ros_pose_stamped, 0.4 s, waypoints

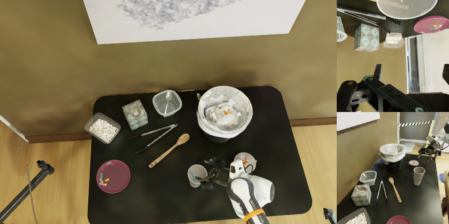R 359 -48 282, 42 75 -51, -87 50 1, 88. Camera -23 97 1602, 46 0 -89, 0 -100 0
pose: {position: {x: 0.3592, y: -0.0480, z: 0.2824}, orientation: {x: -0.435, y: 0.753, z: 0.251, w: 0.427}}
gripper: {position: 0.0878}

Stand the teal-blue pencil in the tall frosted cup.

pose: {position: {x: 0.3626, y: -0.0513, z: 0.2892}, orientation: {x: -0.431, y: 0.750, z: 0.255, w: 0.433}}
